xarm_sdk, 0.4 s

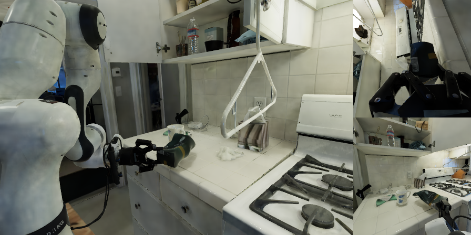R 412 47 60, 64 -77 -1, 7 7 -99, 56. Camera -32 -461 356, 71 67 -21, 67 -74 -6
arm.set_servo_cartesian([411.5, 47.0, 60.2, -90.6, 6.0, -140.5])
arm.set_gripper_position(538)

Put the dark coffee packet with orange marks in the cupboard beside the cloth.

arm.set_servo_cartesian([407.6, 29.1, 125.6, -105.2, 14.2, -144.8])
arm.set_gripper_position(152)
